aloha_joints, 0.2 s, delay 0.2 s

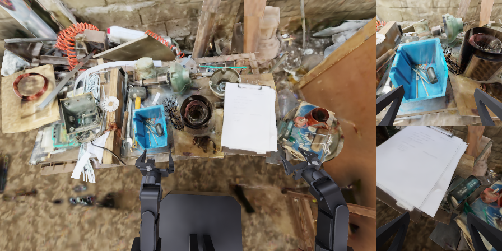R joints -4 33 -6 -97 -33 27 46, 456 -329 164, 78 29 -56, 42 -90 12, 78. L joints -3 -5 1 114 5 1 -43, 437 228 173, 93 0 -37, 0 -100 0, 99. Camera 374 99 885, 25 1 -97, 4 -100 0
[-0.049, -0.094, 0.022, 1.983, 0.093, 0.014, -0.743, 0.99, -0.078, 0.581, -0.112, -1.702, -0.571, 0.479, 0.808, 0.78]

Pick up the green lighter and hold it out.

[-0.049, -0.094, 0.022, 1.983, 0.093, 0.014, -0.743, 0.99, -0.189, 0.752, -0.056, -1.468, -0.637, 0.685, 0.780, 0.73]
